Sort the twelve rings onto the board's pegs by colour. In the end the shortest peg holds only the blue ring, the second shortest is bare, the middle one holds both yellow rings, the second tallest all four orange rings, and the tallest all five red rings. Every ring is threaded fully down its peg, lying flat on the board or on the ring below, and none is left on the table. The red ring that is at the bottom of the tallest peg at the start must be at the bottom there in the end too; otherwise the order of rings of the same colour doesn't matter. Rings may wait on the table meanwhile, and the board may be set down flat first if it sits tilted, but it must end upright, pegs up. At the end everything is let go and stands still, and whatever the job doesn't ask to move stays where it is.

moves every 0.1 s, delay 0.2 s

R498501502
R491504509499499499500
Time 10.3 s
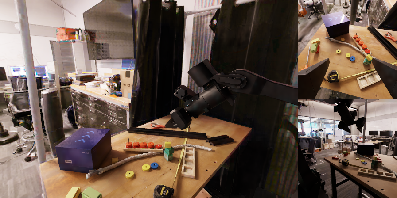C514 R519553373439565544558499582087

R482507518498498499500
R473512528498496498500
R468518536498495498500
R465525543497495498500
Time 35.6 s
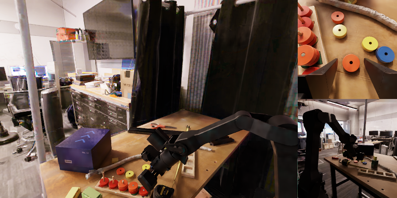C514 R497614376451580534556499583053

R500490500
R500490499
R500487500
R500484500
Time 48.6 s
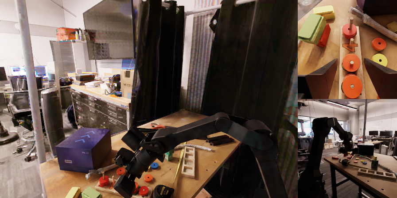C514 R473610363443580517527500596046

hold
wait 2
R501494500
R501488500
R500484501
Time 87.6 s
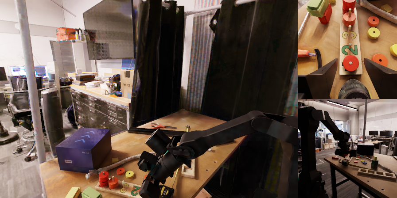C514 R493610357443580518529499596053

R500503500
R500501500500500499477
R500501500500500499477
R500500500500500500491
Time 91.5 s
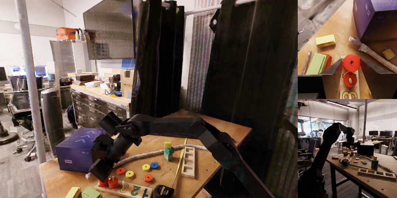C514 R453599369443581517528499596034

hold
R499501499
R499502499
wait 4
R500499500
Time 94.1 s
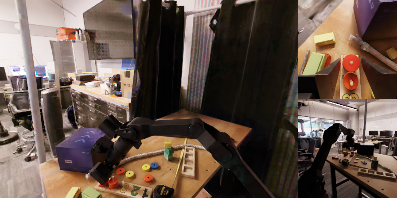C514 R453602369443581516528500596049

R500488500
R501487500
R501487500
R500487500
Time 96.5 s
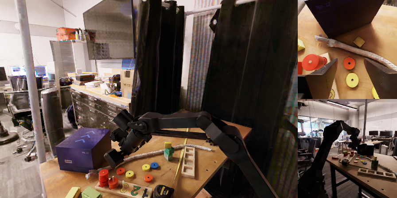C514 R466601387452581534557499582053

R499516500
R499511500
R499512500
R500513501
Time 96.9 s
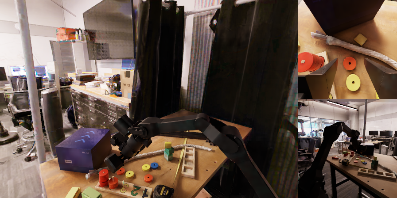C514 R466607387452581534557499582053

R500516500
R499515500
R499510501
R499509500
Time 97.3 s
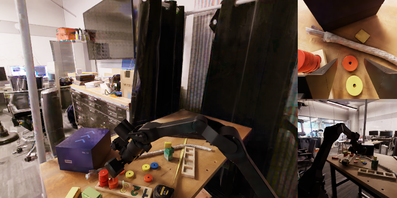C514 R466612387452581534557499582053

R500509500
R500508500
R500504500
R499500500500500500477
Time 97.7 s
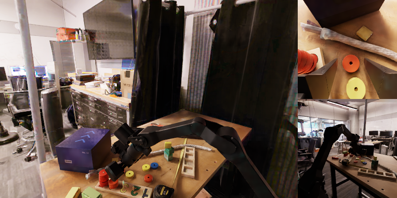C514 R466615387452581534557499582053

R499500500500500500477
R500501500500500500491
hold
hold
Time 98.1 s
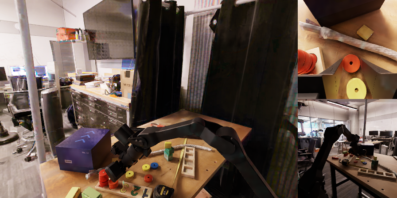C514 R466616387452581534557499582033

hold
R500494500500500500507
R500488500
R500484500
R500484500
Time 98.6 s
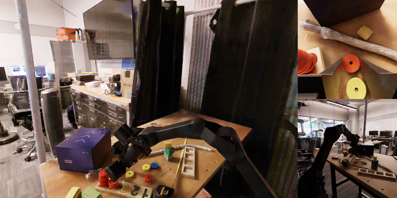C514 R466615387452581534557499582034

R500485500
R500484500
R500484500
R500484500
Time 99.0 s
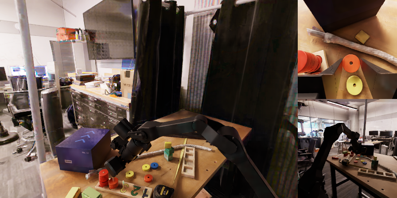C514 R466609387452581534557499582034

R500485500
R501484499
R500483500
R501484500
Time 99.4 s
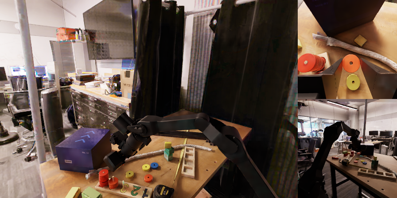C514 R466604387452581534557499582034

R501491500
R500497501
R500499501
hold
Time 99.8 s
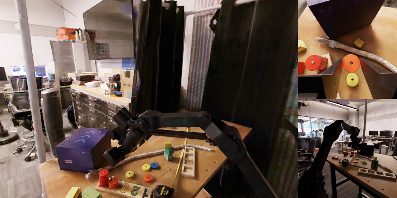C514 R466599387452581534557499582034

hold
hold
hold
hold
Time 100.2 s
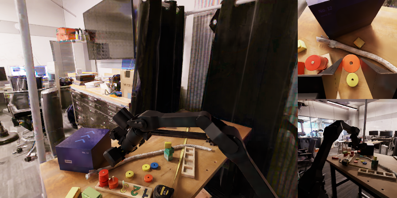C514 R466599387452581534557499582034

hold
R497502487500494500500
R492506458500482500500
R490510435501472500500
R493508443501476500500
R498505473500488500500
R501501495
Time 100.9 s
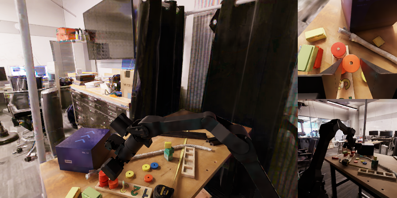C514 R463601369444580520534500594034

hold
hold
hold
hold
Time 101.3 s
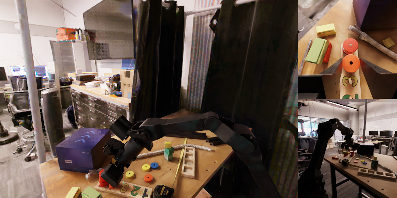C514 R463602366443580517528500596034

hold
hold
R500502500
hold
R500501501
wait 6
R500502500
R500503500
R500504500
R500505500
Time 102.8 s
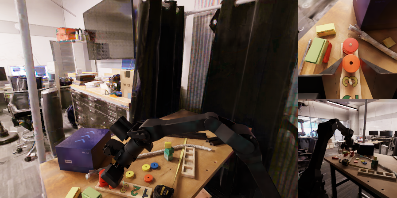C514 R463602366443580517528500596034

R500506500
R500505500
R500502500
hold
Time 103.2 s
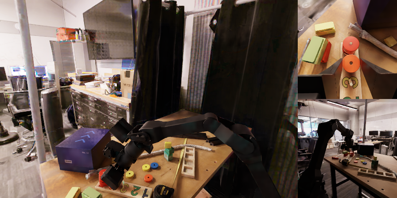C514 R463604366443580517528500596034

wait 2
R500504500
R500507500
R500509500
R500506500
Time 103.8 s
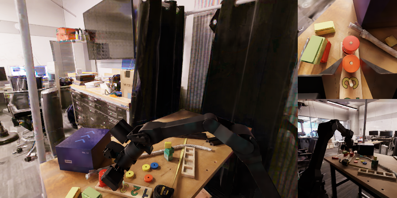C514 R463605366443580517528500596034

R501504500
R500503500
R500502500500501500519
R500500500501501500519
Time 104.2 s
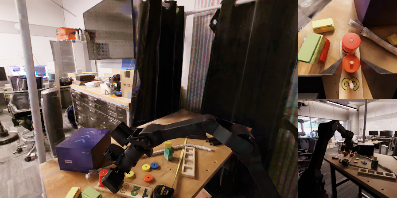C514 R463607366443580517528500596034

R501494500500500500510
R501488500
R501484500
R500485500
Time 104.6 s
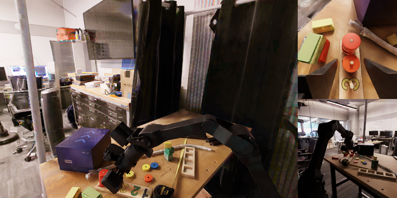C514 R463607366443580518529499596053

R500491500
R500498500
hold
hold
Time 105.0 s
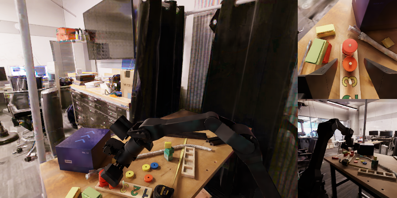C514 R463602366443580518529500596053

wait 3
R503500502500501500500
R513502506500504500500
R525502512500507500500
R536504517500511500500
R544508517500512500500
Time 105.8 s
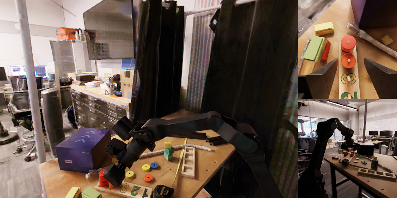C514 R466602367443580519531500595053

R549511516500513500500
R550511514500513500500
R546512511500512500500
R536510507500509500500
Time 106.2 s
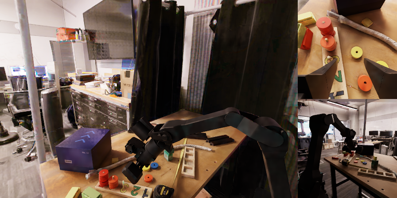C514 R484605374447580528547500588053

R522506504500506500500
R509502501
R502499500
hold
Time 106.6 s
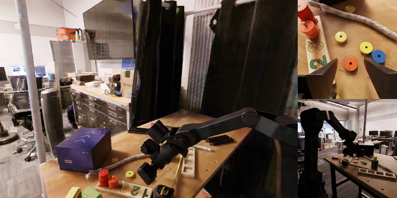C514 R497608376451580534556500583053

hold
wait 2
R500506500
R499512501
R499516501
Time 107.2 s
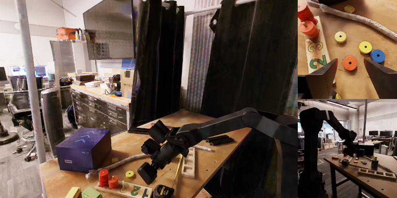C514 R497608376451580534557500582053

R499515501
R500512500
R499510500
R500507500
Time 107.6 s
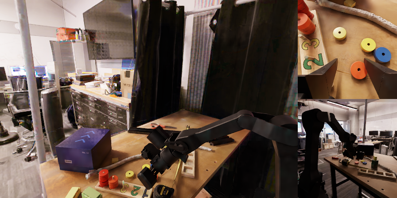C514 R497614376451580534557500582053

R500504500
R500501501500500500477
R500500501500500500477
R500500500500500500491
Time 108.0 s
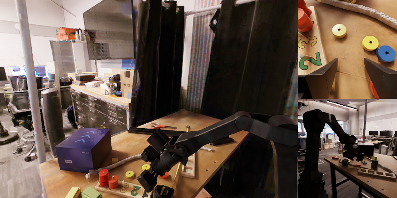C514 R497616376451580534557500582046

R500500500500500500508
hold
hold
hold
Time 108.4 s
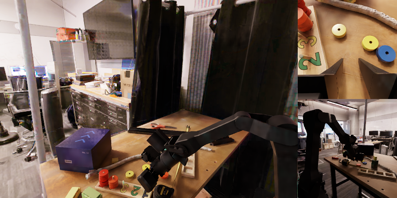C514 R497616376451580534557500582031

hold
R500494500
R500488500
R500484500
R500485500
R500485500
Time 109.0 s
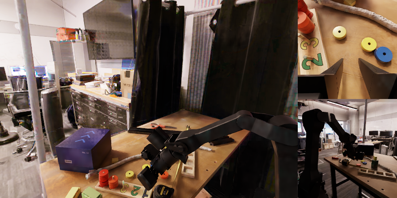C514 R497613376451580534557500582031

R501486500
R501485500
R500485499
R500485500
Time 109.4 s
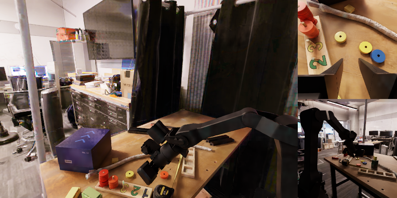C514 R497608376451580534557500582031

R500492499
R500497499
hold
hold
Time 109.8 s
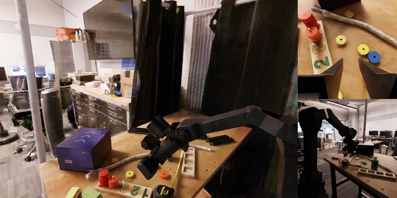C514 R497603376451580534557500582031

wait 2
R500499500500500500522
R500500500500500500522
R500500500500500500511
hold
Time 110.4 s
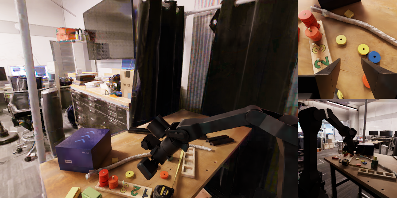C514 R497603376451580534557500582048

hold
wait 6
R504503502500498500500
R516511507500495499500
R530519511500491499500
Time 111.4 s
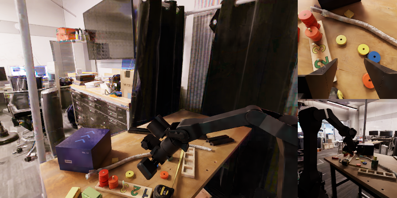C514 R497603376451580534557499582053

R537522511501489500500
R535521508501490500500
R524514504501493500500
R510506501501496500500
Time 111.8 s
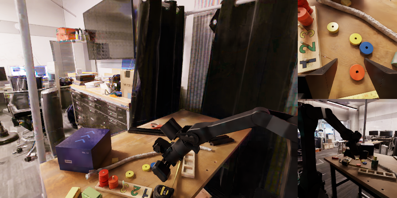C514 R509610380448581528547499588053

hold
hold
hold
hold
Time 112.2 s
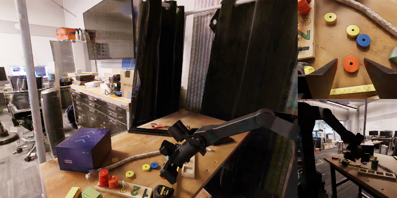C514 R513612380446580526542499591053

R501503500
R501505500
R501507501
R500507501
R500506500
R500505500
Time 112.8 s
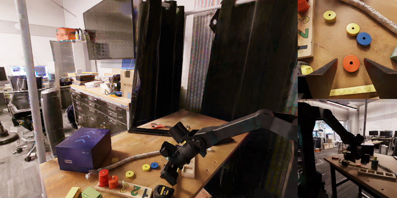C514 R513614380446580526542499591053

R500503500
R500502500500500500477
R500500500500500500477
R500501500500500500491
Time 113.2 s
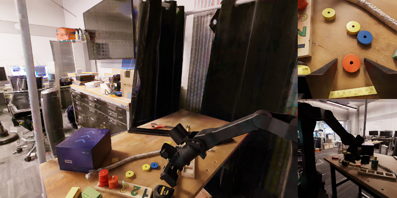C514 R513616380446580526542499591046

hold
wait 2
R500494500500500500507
R501489500
R500484500
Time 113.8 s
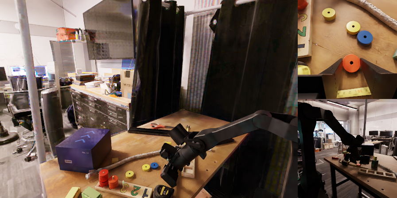C514 R513616380446580526542499591034

R500488500
R499494500
hold
hold
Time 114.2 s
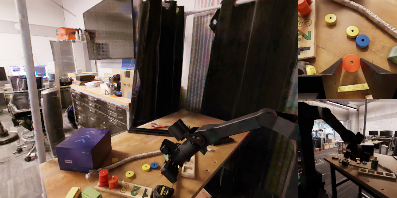C514 R514611380446580526542499591034

hold
R497498500
R490496501
R480492501499498500500
R470489500
